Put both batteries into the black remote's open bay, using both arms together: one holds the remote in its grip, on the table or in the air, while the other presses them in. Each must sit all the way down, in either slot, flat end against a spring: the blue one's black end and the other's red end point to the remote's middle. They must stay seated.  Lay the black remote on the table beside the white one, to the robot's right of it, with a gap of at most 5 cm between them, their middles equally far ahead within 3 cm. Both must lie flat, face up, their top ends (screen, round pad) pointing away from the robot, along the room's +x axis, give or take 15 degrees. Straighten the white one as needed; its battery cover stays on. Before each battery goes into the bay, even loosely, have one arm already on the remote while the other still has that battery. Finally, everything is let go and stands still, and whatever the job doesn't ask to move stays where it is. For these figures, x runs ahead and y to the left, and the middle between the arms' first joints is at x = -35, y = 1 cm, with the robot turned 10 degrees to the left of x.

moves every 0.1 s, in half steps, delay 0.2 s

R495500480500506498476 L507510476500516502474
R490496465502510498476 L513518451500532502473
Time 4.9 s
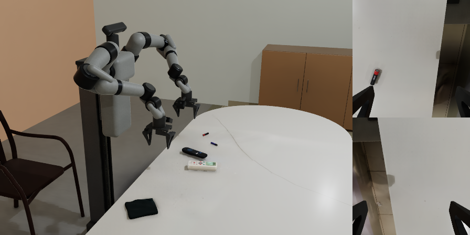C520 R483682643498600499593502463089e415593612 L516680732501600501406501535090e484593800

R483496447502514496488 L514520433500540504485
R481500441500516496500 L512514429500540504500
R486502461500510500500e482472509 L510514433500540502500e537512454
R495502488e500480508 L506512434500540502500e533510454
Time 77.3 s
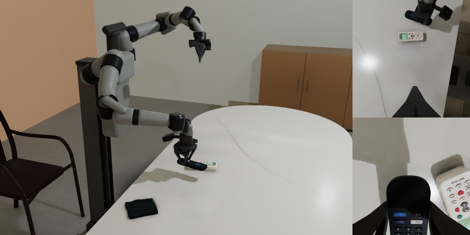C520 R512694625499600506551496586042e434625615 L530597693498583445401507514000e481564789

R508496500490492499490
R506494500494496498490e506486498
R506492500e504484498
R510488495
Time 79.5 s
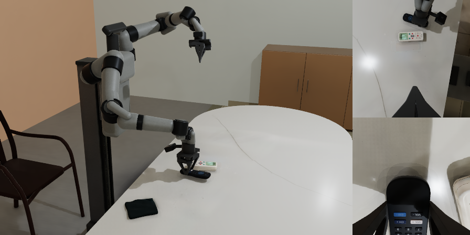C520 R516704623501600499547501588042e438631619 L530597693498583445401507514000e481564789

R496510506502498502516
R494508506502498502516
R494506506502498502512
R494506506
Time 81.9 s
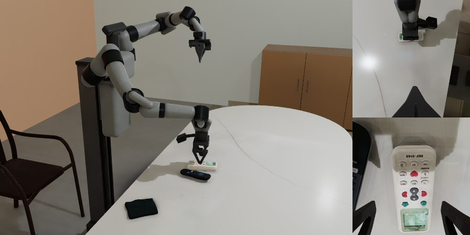C520 R531695638500600502514498599071e459623630 L530597693498583445401507514000e481564789

R511492509498494500500e517476511
R508492506e515472509
R512490499
R512492497
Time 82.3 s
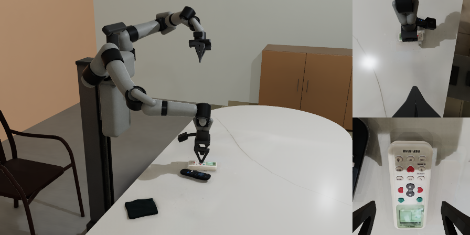C520 R531695640498600501509499600071e461621631 L530597693498583445401507514000e481564789

R506496498
R506496498
R506496498
R506496500
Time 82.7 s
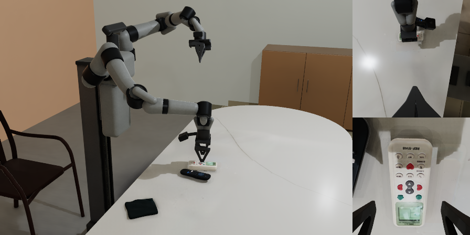C520 R532695640499600500510500600071e462619632 L530597693498583445401507514000e481564789

R504496500
R504496500
hold
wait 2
R498522502
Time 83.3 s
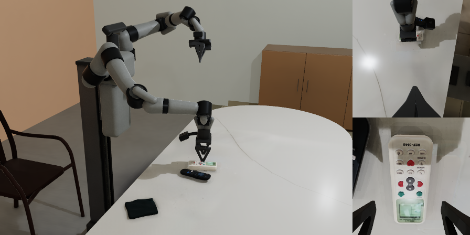C520 R533694640500600500510500599071e462620632 L530597693498583445401507514000e481564789

R496544502
R492554508
R491550515e507512514
R497534512e511494511
R502520502
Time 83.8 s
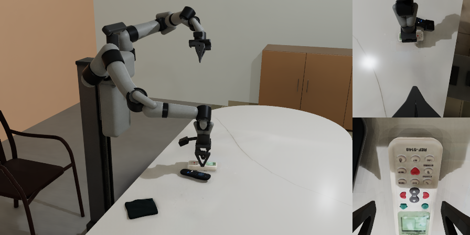C520 R532703640500600500511500599071e462624633 L530597693498583445401507514000e481564789

R504504498498500500466
R502502504500500502466
R500500502500500500480
R500500502500500500489
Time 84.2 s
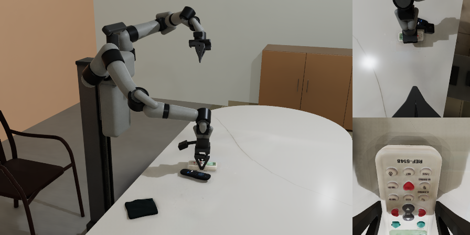C520 R532705640499600500510500599049e463623634 L530597693498583445401507514000e481564789

R500500502500500500489
R500500500500500500489
R498494496500508500490
R498490496500514500490
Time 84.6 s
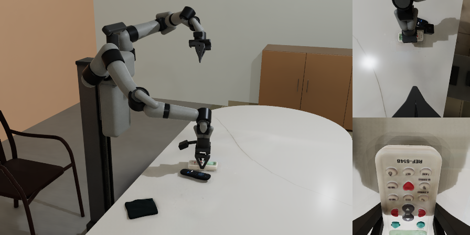C520 R532705641499600500510500599049e463623634 L530597693498583445401507514000e481564789

R499490486498526500490
R501490480498534500490e489468483
R497494478498536500490e487472483
R496496472496536500490
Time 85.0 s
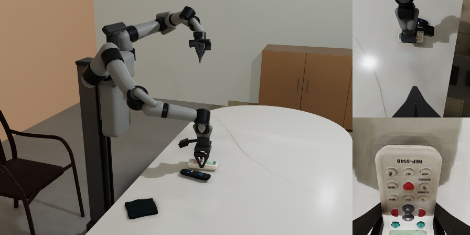C520 R532704642499600502526498596049e461621632 L530597693498583445401507514000e481564789

R499500476496532500490
R499504488498526500490
R500504496500512500490
R498506498
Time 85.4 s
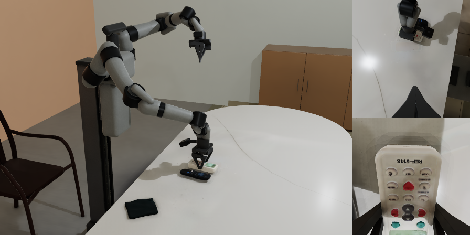C520 R532704638500600500548500588049e459618629 L530597693498583445401507514000e481564789

R496506500500500500515
R498504498500500500515
R498504500500500502511
R496506500
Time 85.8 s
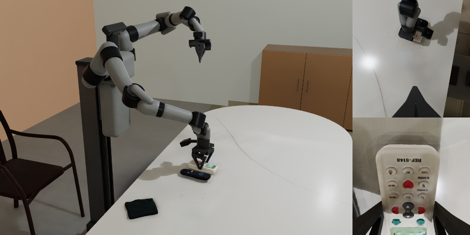C520 R532704637500600500549500587061e458618629 L530597693498583445401507514000e481564789

R496504500
R498502504
hold
R498476502
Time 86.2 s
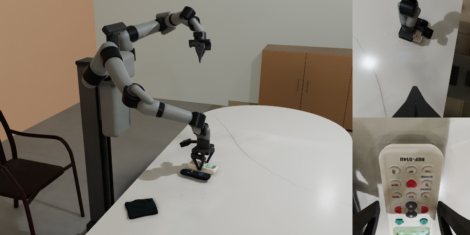C520 R532705637499600500549501587062e458617628 L530597693498583445401507514000e481564789

R500452502
R502424496
R503408488
R503410488
R503418488
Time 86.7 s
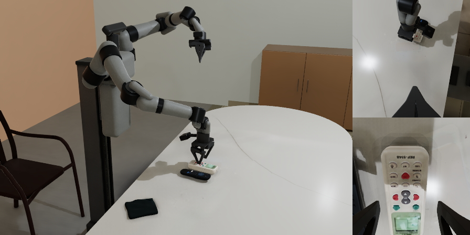C520 R532693639499600502548499587062e456612627 L530597693498583445401507514000e481564789

R501452490
R500482492
R498500494
R496502496
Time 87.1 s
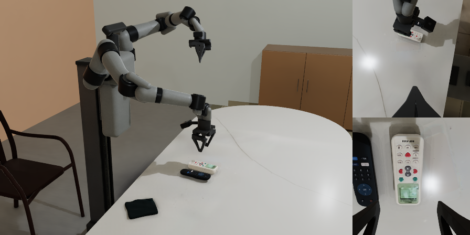C520 R533682638500600501549499587062e455605625 L530597693498583445401507514000e481564789

R496502496
R496502496
hold
hold
hold
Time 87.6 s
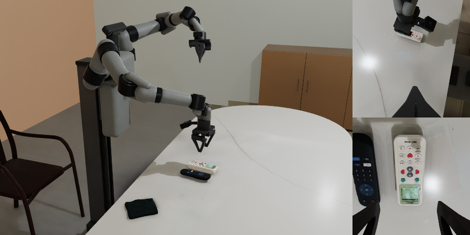C520 R532682637499600500549500587062e455605625 L530597693498583445401507514000e481564789

hold
L500500500500500500540
L500500500500500500540
L500500500500500500540
L500500500500500500532
L500500500500500500519
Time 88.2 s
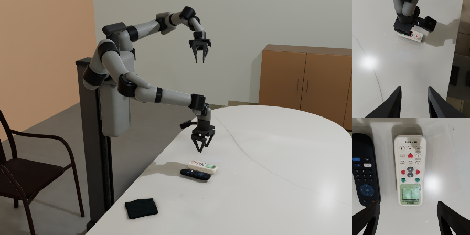C520 R532683637499600500549500587062e455605625 L530597693498583445401507514042e481564789

L500500500500500500508
hold
hold
hold
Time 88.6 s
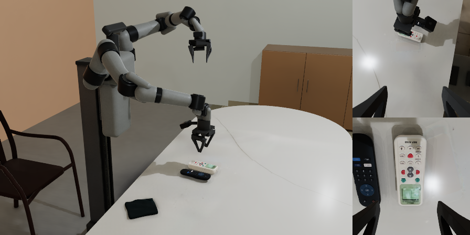C520 R532683637499600500549500587062e455605625 L530597693498583445401507514060e481564789

hold
hold
hold
hold
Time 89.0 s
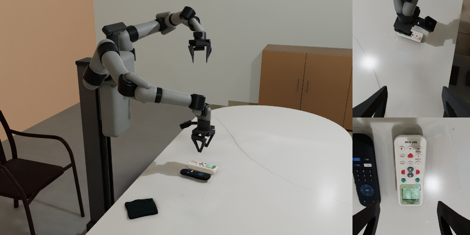C520 R532683637499600500549500587062e455605625 L530597693498583445401507514060e481564789

hold
hold
hold
hold
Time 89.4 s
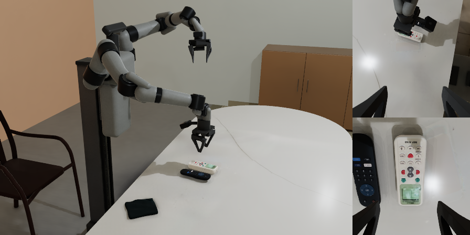C520 R532683637499600500549500587062e455605625 L530597693498583445401507514060e481564789

hold
hold
hold
hold
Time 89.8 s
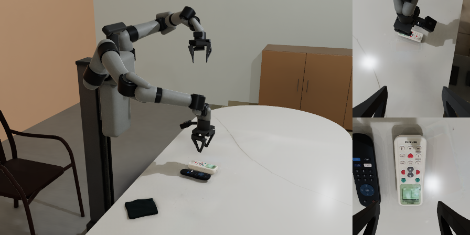C520 R532683637499600500549500587062e455605625 L530597693498583445401507514060e481564789

done
